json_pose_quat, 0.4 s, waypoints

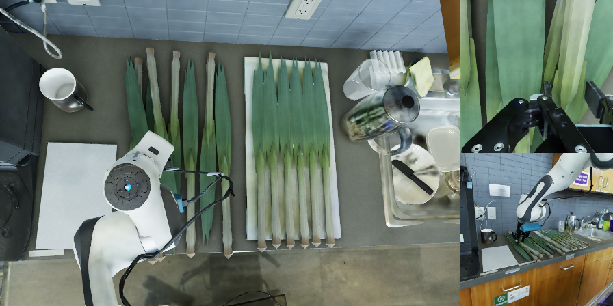R 618 223 169, 24 1 -97, -4 100 0, 41. Camera 489 141 998, 15 -16 -97, -16 -98 14
{"arm": {"position": [0.618, 0.223, 0.169], "rotation": [0.122, -0.019, 0.992, 0.002], "gripper": 0.041}}

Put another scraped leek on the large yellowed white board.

{"arm": {"position": [0.617, 0.223, 0.169], "rotation": [0.122, -0.018, 0.992, 0.003], "gripper": 0.037}}
